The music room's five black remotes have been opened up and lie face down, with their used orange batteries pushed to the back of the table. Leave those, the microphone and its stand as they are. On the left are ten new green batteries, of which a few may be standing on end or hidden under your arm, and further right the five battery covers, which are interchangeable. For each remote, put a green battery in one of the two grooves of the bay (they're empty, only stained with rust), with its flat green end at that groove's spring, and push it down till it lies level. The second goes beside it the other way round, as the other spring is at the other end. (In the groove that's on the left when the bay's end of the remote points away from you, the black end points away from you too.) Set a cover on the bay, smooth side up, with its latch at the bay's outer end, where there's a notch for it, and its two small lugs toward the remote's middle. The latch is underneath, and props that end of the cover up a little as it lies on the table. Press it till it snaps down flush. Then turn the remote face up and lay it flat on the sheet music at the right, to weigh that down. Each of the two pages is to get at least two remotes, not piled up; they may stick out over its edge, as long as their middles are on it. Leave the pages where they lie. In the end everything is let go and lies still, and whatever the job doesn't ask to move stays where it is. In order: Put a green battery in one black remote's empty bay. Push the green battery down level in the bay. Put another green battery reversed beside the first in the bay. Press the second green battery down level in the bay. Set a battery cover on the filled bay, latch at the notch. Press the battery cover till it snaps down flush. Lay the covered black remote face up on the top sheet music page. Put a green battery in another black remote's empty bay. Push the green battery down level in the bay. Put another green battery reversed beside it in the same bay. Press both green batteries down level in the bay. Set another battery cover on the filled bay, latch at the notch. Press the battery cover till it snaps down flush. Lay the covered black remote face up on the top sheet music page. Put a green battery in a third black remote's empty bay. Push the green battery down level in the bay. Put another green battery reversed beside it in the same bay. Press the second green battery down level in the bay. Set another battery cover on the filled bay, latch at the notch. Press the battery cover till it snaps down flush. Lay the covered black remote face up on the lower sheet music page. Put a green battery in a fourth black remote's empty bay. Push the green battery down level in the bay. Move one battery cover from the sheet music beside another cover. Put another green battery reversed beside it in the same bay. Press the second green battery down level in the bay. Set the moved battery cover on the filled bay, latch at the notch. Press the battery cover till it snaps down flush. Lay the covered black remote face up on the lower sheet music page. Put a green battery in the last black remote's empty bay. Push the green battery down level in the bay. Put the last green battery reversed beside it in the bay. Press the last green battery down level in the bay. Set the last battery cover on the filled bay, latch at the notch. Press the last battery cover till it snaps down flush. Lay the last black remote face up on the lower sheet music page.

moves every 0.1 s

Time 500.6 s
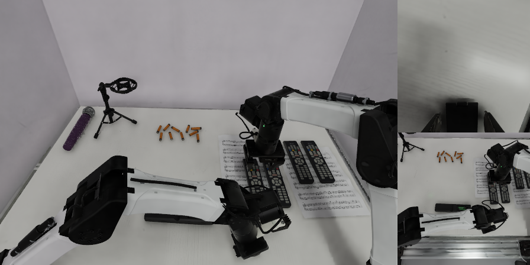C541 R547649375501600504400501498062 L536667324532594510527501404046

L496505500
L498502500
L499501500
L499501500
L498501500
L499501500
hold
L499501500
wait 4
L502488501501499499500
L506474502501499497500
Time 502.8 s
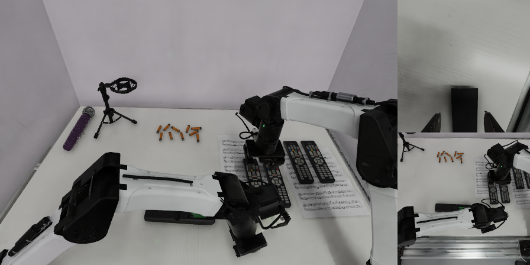C541 R547649375501600504400501498062 L534662324530595510527502404046

L504488498499499495500
L504490498499499496500
L505491499499499496500
L506490499499499495500
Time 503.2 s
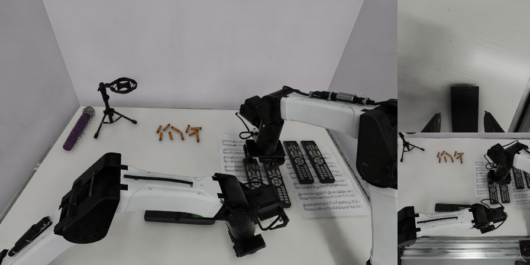C541 R547649375501600504400501498062 L533663323529595510527502404046

L506490499499499495500
L506490499499499495500
L506489499499499495500
L507488499499499495500
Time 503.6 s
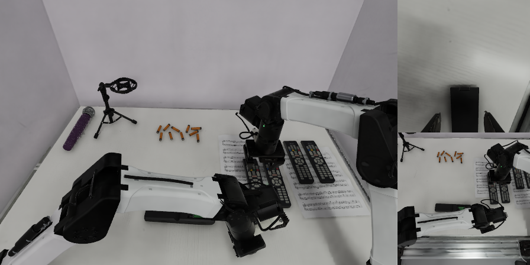C541 R547649375501600504400501498062 L534663323530595510527502404046

L506488499499499496500
L505488499500499496500
L504488500500499496500
L504489499500500497500
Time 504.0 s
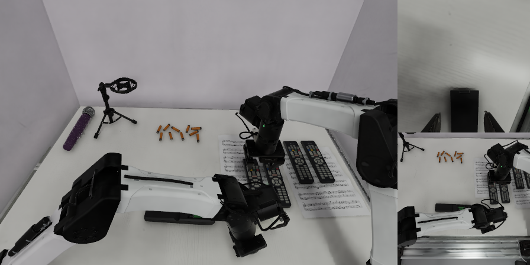C541 R547649375501600504400501498062 L534663324531594511528501404046

L502489500
L502490500
L501492500
L501495499
